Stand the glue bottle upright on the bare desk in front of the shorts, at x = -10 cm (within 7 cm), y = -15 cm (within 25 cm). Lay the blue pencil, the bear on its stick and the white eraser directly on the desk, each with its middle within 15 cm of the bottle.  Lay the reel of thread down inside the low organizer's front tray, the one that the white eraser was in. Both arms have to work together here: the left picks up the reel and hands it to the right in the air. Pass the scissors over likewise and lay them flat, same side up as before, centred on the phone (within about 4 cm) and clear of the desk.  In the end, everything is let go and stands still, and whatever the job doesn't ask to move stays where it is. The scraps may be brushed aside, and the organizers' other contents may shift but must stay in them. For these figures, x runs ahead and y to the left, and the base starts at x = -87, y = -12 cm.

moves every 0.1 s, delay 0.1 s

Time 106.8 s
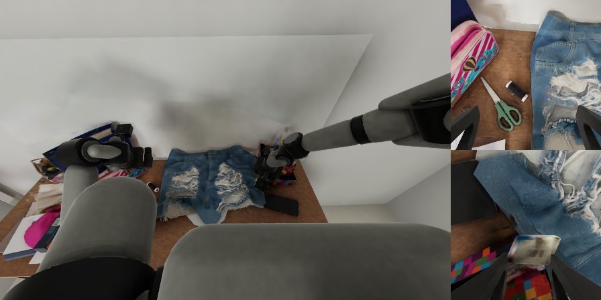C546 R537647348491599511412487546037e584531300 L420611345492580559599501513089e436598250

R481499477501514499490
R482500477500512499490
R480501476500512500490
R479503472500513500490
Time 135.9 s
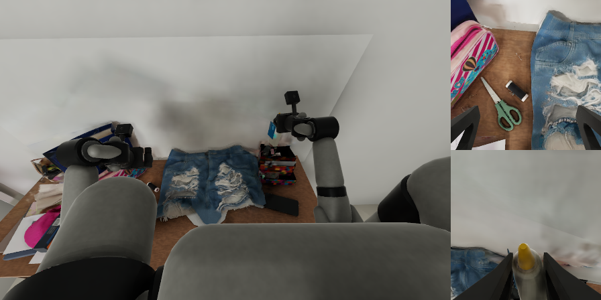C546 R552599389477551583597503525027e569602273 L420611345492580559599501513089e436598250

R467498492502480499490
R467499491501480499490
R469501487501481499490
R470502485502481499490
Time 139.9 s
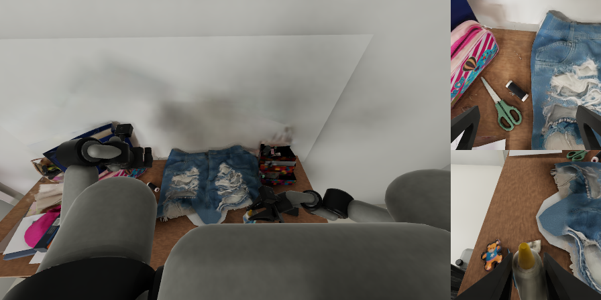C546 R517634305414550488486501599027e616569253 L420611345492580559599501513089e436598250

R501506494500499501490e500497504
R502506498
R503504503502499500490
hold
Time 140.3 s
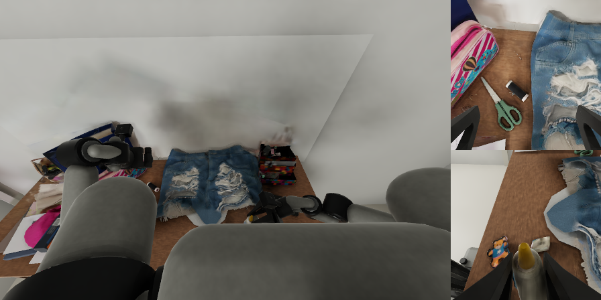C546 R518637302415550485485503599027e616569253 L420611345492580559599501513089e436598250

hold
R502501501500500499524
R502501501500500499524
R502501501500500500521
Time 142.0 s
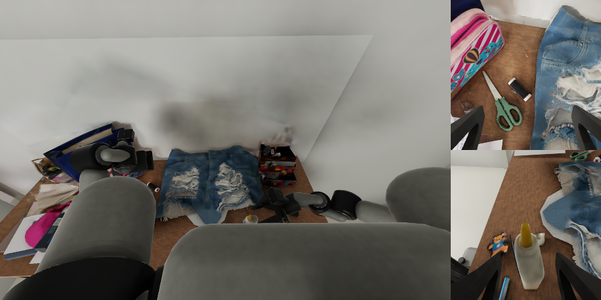C546 R525633303413547487485501599050e619564252 L421619345485581556597501523078e445603251

R518488522505507502508 L499520501498490498492
R509489530507511505508 L499526501498488498492
R505493523505508503505 L503519502499492497500
R504494523506508504508 L501519501498491498492
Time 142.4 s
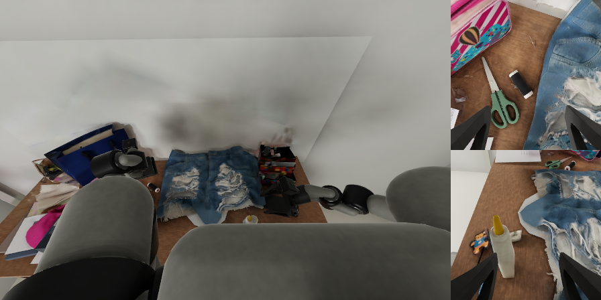C546 R532629312410544498495493600056e621559253 L421629344480584551593500537068e456607254

R503490531508511506507 L497525502498488499492
R502493523505509504500e498503502 L503519503499492497500
R500493521505509505507 L502518501498491498493
R502490530508511506507 L498524502498488499493
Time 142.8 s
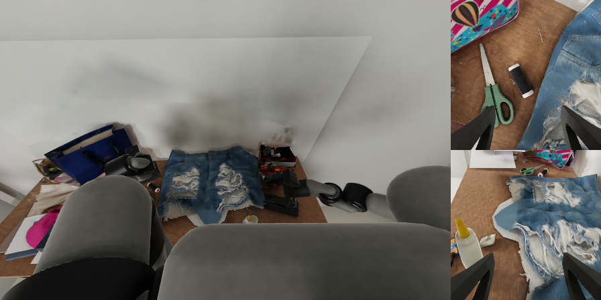C546 R533626321409539511505485599063e621560254 L420637344476585546588499548060e464608257

R502491525506508504500 L504520503499492498500
R501494520505507504508 L502519502498493498492
R502493524506509505507 L498523503498491499492
R502492524506509505500 L499525503499492498500
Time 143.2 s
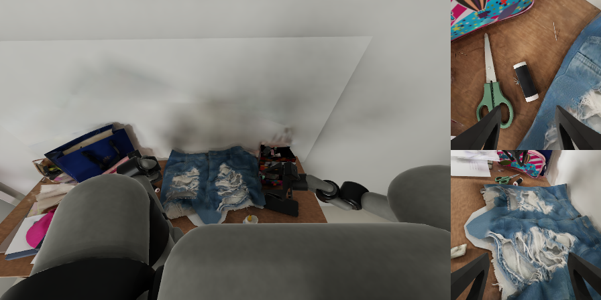C546 R533622332408530526520476595073e619565254 L419646345469587539580501561047e472608262

R500495517504507504507 L498519503499495499500
R501497513503506503507 L495513503e512495512
R502498511503505503500 L497510504e513495511
R502498509502504502500 L501508505
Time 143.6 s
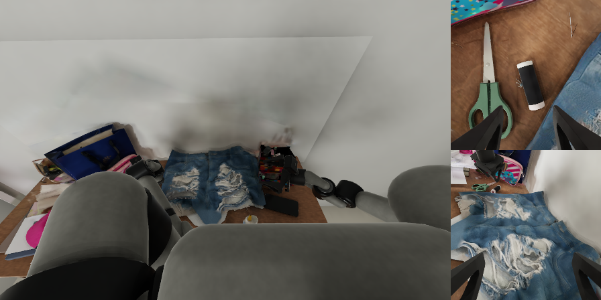C546 R533619339410523536529471591081e617569254 L417654345467588535576503565045e477607266

R501499508502503501500 L501508504
R501499507502503501500 L498507502500499499500
R502499508502504501500 L497507502e509495509
R502499507501503501500 L498506503e511495510
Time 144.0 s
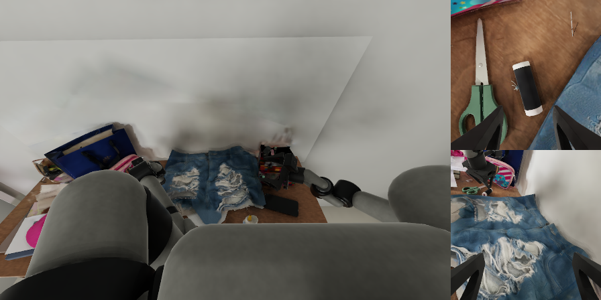C546 R534618342411520540533469589081e616572254 L417658346468588535575501566045e479606268

R502500506501503501500 L503505505
R502501504 L502503503
R501500502
hold
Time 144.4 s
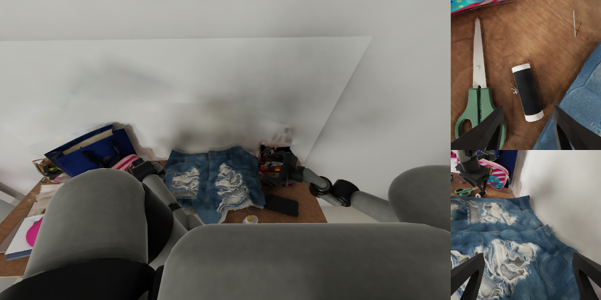C546 R534618344411518543536468588081e615573254 L417659347468588535575501566045e481605270

hold
hold
hold
hold
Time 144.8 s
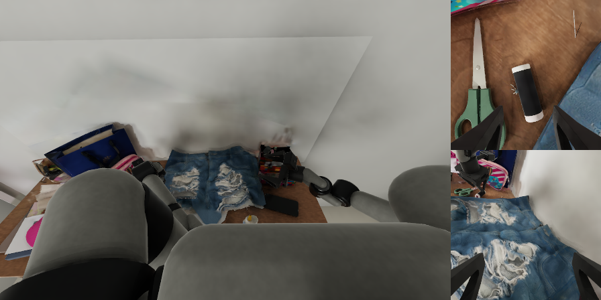C546 R534617344411518543536468588081e615573254 L417659347468588535575501566045e481605270

hold
L497505503
L495510506500499500500
L497507504
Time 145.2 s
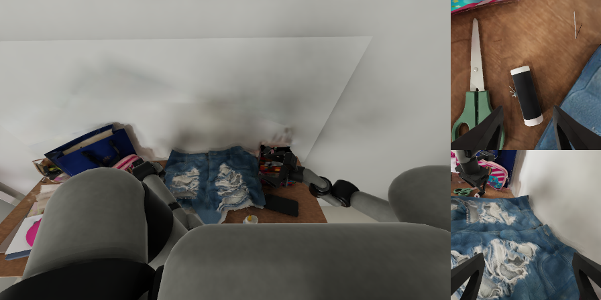C546 R534618344412518543536468588081e615573254 L417661348468588535575500566045e480605271

L496504504
L496506504e504494509
L495507502e505494509
L499505503
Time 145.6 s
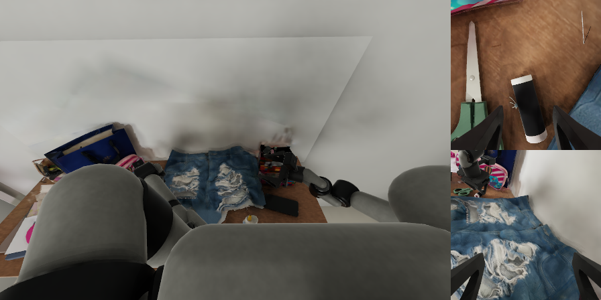C546 R534618344412518543537468588081e615573254 L414665349467588535574501567045e480603274

L501505506
L499505504
L497505502
L497503501
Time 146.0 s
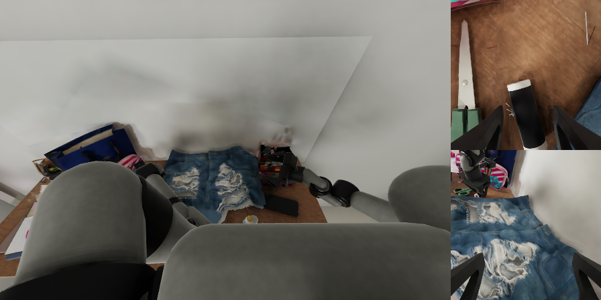C546 R534618344412518543537468588081e615573254 L414667351468588535574501567045e480602276

L497500501500500501460
L497499500500500501460
L498499500500500501470
L498499499500500500480
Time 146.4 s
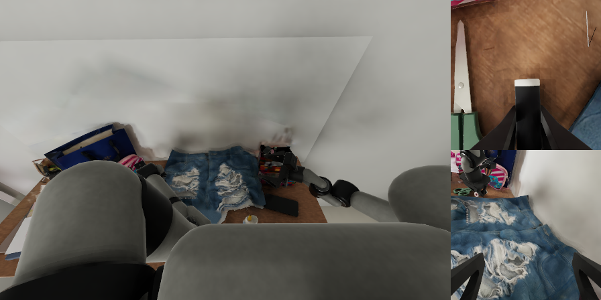C546 R534618344412518543537468588081e615573254 L414668351468588535575501567020e480602277

L499499499500500500481
L498499499500500500481e503498502
L499499499
hold
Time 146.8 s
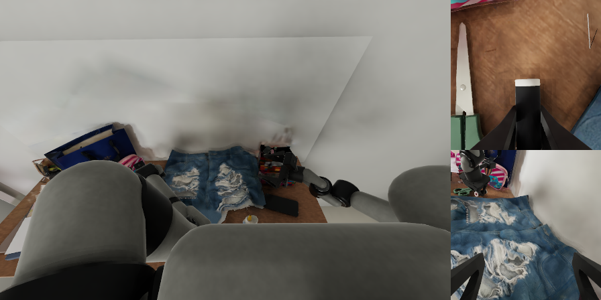C546 R534618344412518543537468588081e615573254 L413668351468588535574501567020e480602277

L503499502
L502499501
hold
hold
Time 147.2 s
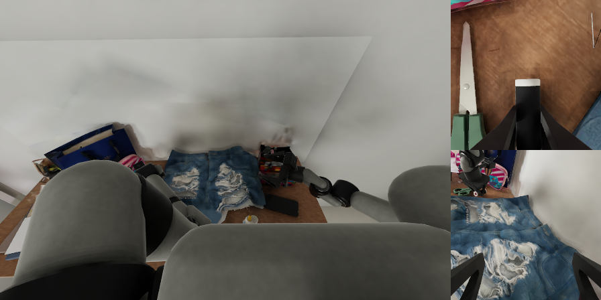C546 R534618344412518543537468588081e615573254 L413668351468588535574501567020e480602277

hold
hold
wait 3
R499500500 L501487501502503499490
R498500501 L503475502504507498490
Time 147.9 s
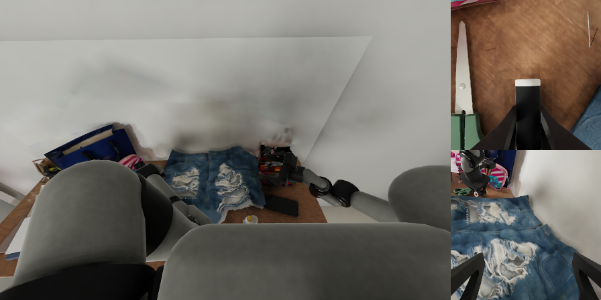C546 R534618344412518543536468588081e615573254 L414668352469588537575499566020e480602276

R497499501 L503466502505510498490
R496499501 L502466498505511497490
R497499502 L502473495504510497490
R496499502 L511476498504510497490
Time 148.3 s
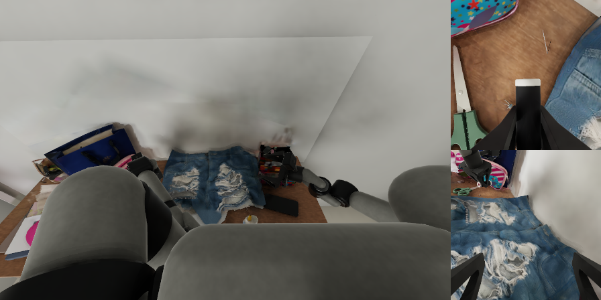C546 R533618344412518543537468587081e615574254 L417654354479586547583490554020e477605271

R496500502 L522478499504511496490
R496500502 L523482500504510495490
R496500502 L523488497503509495490
R496499502 L529490497502510495490
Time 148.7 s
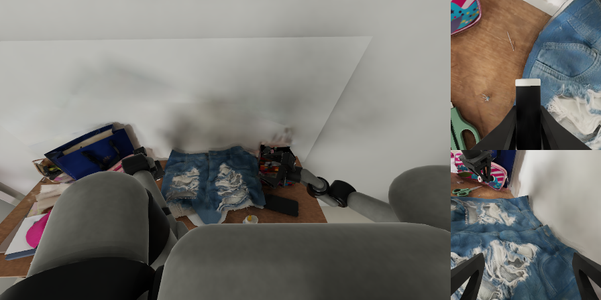C546 R532618345412517544537468587081e614575254 L425647354491583555589482542020e473607265

R495498503 L535490499502511494490
R497498503 L518494499501506497490
R496498503 L518495498502506497490
R496499503 L528492498503508495490
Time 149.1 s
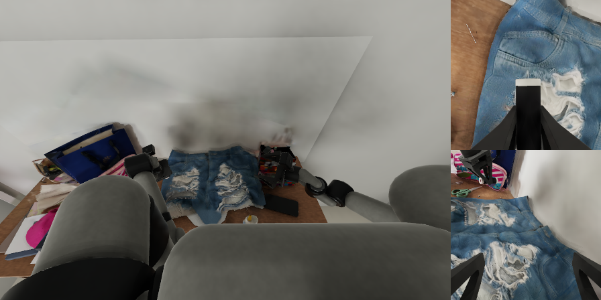C546 R531619345412517544537469587081e614576254 L437643354505581558592473529020e472609260

R495498503 L536490499503511494490
R496498503 L519494498501506497490
R496498503 L518495498501506497490
R495499503 L528493498502509495490
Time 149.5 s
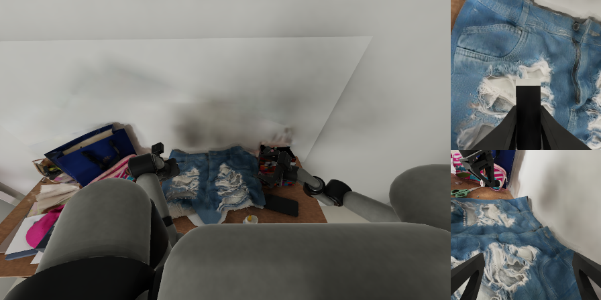C546 R530619346412517544537468587081e613577254 L447640355516578560592466519020e472610258

R494499503 L536490499503511494490
R494498504 L533490499503510494490
R494498504 L533491498503511494490
R494498504 L533491498502511494490e490499495
